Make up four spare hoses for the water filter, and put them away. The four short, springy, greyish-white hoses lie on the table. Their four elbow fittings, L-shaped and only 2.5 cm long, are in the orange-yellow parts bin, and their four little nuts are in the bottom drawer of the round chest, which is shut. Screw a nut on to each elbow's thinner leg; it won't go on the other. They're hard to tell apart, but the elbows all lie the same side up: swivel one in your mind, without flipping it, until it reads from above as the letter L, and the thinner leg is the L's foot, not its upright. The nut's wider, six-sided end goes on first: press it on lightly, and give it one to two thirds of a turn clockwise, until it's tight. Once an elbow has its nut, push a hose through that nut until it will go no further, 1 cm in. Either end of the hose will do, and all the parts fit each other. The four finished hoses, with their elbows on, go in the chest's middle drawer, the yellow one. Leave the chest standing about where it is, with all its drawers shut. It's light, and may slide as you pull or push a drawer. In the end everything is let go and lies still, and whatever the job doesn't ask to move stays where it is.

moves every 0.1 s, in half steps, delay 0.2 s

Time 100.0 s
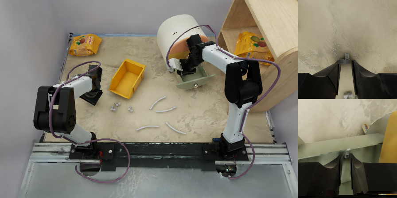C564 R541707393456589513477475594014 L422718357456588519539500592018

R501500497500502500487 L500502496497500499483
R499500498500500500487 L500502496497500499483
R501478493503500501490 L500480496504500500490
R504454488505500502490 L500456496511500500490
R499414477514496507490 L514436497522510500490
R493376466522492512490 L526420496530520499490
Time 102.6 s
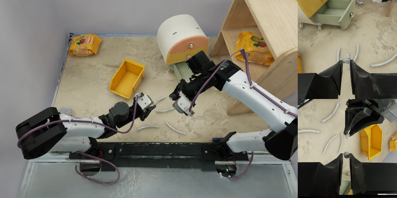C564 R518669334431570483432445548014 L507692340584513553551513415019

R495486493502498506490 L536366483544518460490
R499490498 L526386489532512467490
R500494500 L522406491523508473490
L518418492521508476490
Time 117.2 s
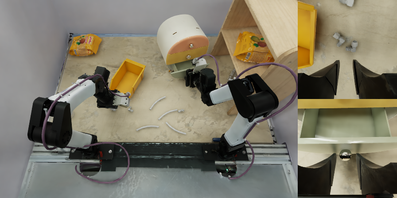C564 R550710397475538589596500527044 L446715348527596502484507401032

R476460573515498505500 L516490487495512489500
R481462553512496504500 L514490488496508491500
R485464537510496504500 L514492488496508491500
R488470524508496503500 L511492491497506493500
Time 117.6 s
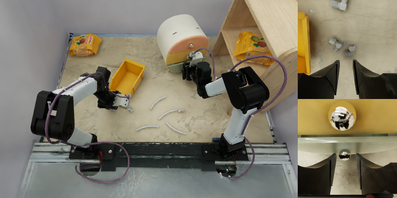C564 R548709406475534591596499527044 L447715348529596500480506402032

R489474520508496503500 L508492494498504494500
R488474518508496503500 L506494498
R488474518508496503500 L502496499
R488476518506496504500
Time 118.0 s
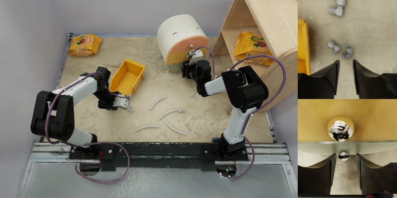C564 R548708407475533591596499527044 L449714347533595497477505403032

R492482512
R500486489
R509488464
R514478445500500500500
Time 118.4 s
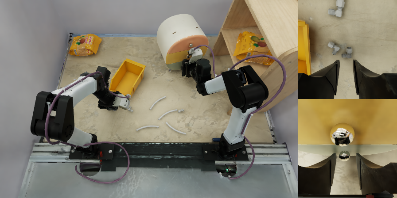C564 R547706408473532591596500528044 L449714346533594497477505403032

R520466429497500499500
R512426452490502498500
R505404476480502493500
R502420488470502491500
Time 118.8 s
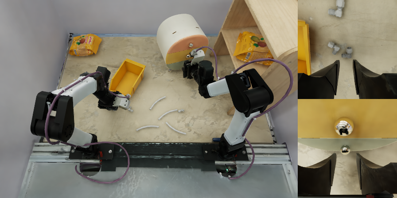C564 R548699403473529592596500529044 L449714346533594497477505403032

R501438493466502490500
R507498475466502490500
R511542463466502490500
R512554460471502493500
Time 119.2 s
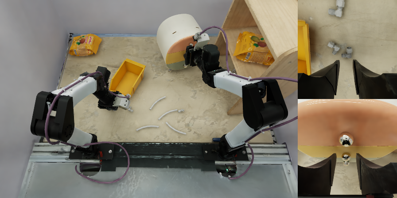C564 R547679407473531591596500529044 L449714346533594497477505403032

R509540468480502493500
R507524475488502496500
R506516478490502498500
R506512482493500499500
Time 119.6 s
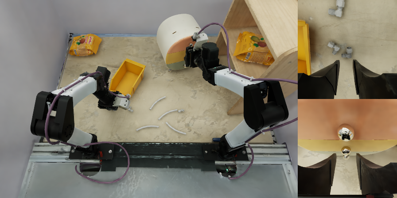C564 R548685405474540588596500529044 L449714346533594497477505403032

R505508485
R502506490
R501508493
R501510493
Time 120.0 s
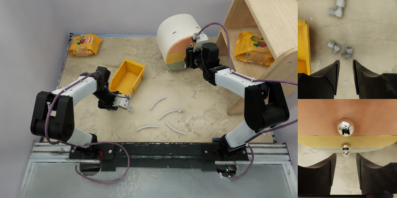C564 R548685403474542587596500529044 L449714346533594497477505403032

R500510496
R499504498
hold
hold
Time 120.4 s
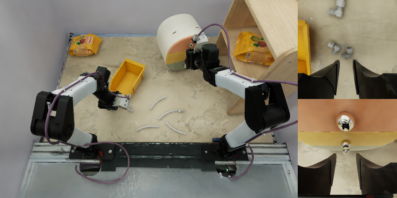C564 R548686402474544586596500529044 L449714346533594497477505403032

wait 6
R496500510
R493502520
R490502528
R489502537
R487498542
R486494545
R489492535
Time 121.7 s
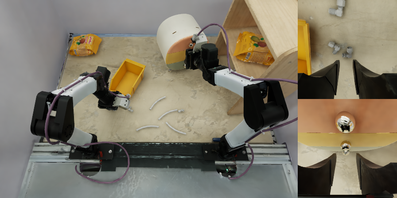C564 R548687404475545586596500529044 L449714347533594497477505403032

R492494527
R495498519
R494498518
R495498519
